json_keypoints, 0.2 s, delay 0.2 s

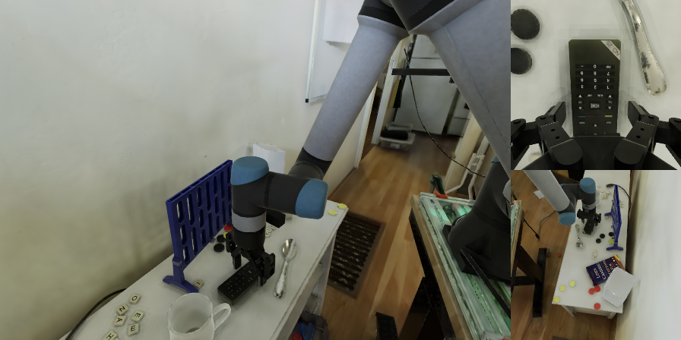R 494 126 31, 0 0 -100, -94 34 0, 73. Camera 323 548 525, 32 -85 -42, -93 -36 1
{"arm": {"points": [494.5, 126.1, 150.9, 537.9, 110.2, 30.9, 450.6, 142.1, 31.0]}}

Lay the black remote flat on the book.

{"arm": {"points": [495.4, 125.5, 147.2, 539.1, 109.7, 27.1, 451.8, 141.9, 27.2]}}
